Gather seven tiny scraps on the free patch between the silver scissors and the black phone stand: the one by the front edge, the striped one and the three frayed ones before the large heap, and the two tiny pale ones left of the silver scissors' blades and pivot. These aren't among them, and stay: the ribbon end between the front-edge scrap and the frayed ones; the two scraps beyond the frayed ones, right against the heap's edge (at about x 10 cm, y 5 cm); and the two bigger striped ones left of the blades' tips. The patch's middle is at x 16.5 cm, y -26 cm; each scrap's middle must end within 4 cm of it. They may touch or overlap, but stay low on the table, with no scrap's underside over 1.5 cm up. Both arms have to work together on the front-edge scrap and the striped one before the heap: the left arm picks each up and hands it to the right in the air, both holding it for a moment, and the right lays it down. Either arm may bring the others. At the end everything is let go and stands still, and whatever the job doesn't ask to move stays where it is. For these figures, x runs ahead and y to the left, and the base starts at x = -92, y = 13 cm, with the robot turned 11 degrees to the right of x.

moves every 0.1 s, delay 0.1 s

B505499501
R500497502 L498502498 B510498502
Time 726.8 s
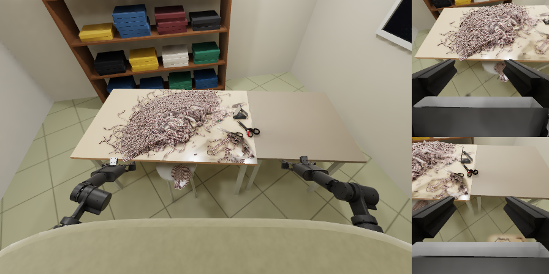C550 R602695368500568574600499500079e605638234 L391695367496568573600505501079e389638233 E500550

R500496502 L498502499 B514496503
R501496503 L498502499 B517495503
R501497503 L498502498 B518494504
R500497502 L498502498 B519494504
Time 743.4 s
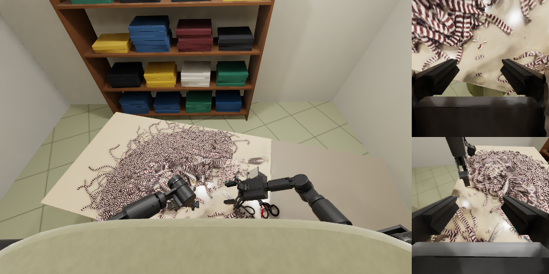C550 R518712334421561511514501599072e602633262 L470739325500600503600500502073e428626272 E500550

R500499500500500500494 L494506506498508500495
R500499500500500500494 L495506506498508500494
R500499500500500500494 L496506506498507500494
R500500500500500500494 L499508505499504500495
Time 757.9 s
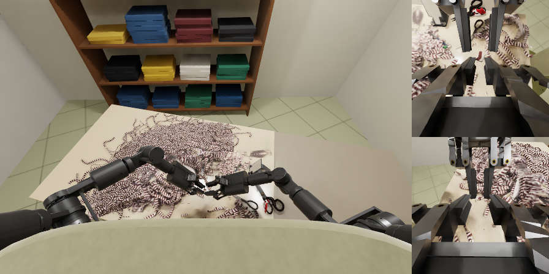C550 R498706337421560509512501599032e593628269 L493709338560580492487500401016e403617290 E500550

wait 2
R499502501
R497503501
R496502501
R496502500
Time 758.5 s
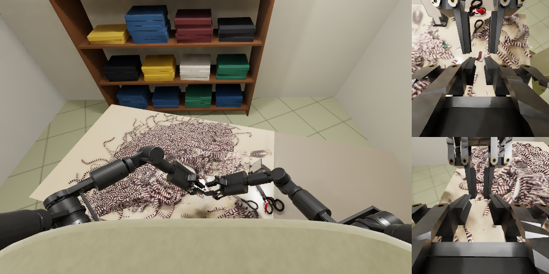C550 R497706337421561509512501599032e592628270 L493709338560580492487500401016e403617290 E500550

R498502500
R499501500500500499495
R500500500500500499495
R500500500500500500494
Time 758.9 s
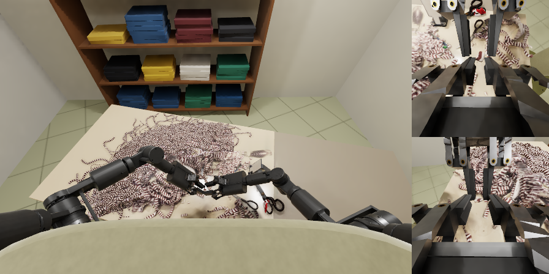C550 R496706338421561510513501599029e591627270 L493709338560580492487500401016e403617290 E500550

R500501500500500500494
R500501500500500500495
R500500500500500500494
R500500500500500500494
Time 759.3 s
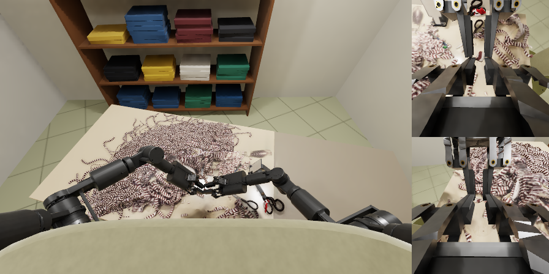C550 R496706338421561510513501599020e591627270 L493709338560580492487500401016e403617290 E500550

R500501500500500500495
R500501500500500500494
R500500500500500500495
R500500500500500500495
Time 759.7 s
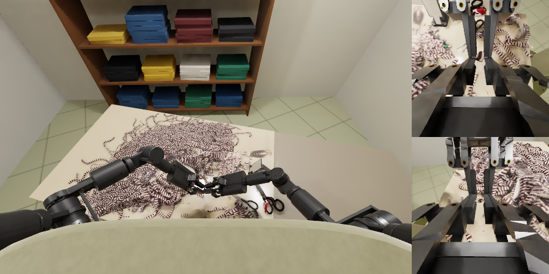C550 R496706338421561509512501599011e591627270 L493709338560580493487501401016e403617290 E500550

R500501500500500500495
R500501500500500500495
R500500500500500500495
R500500500500500500507
